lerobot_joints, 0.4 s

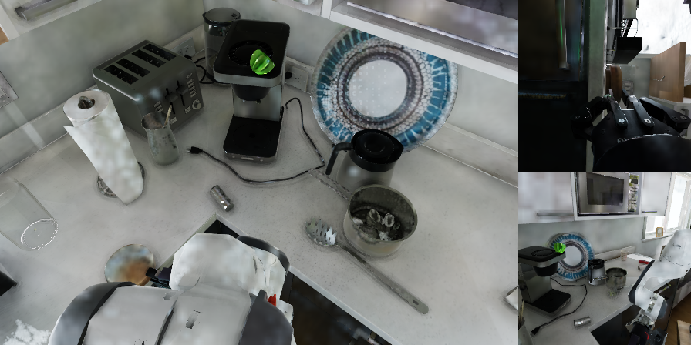R joints 17 15 -18 -153 98 89 -79, 377 249 32, 15 99 -4, 0 4 100, 25. Camera 119 -63 823, 62 12 -78, 18 -98 0
{"j1.pos": 16.6, "j2.pos": 15.1, "j3.pos": -17.8, "j4.pos": -153.2, "j5.pos": 98.2, "j6.pos": 89.4, "j7.pos": -78.8, "grip.pos": 29}

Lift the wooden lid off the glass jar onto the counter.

{"j1.pos": 15.5, "j2.pos": 18.5, "j3.pos": -18.1, "j4.pos": -152.2, "j5.pos": 96.2, "j6.pos": 85.2, "j7.pos": -80.6, "grip.pos": 0}
